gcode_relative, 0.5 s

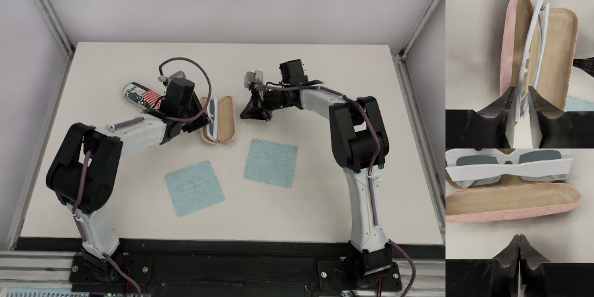R 453 -21 35, 1 92 -39, 100 -1 -1, 0. L 414 92 63, 67 -27 -69, 17 -85 50, 13. Camera -176 17 938, 49 2 -87, 3 -100 -1

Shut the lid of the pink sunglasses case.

T1 G91 G1 X-0.4 Y4.1 Z-1.5 A0.2 B0.0 C0.6 S0.0
T2 G91 G1 X8.4 Y3.0 Z7.0 A7.0 B-5.9 C-11.8 S12.4
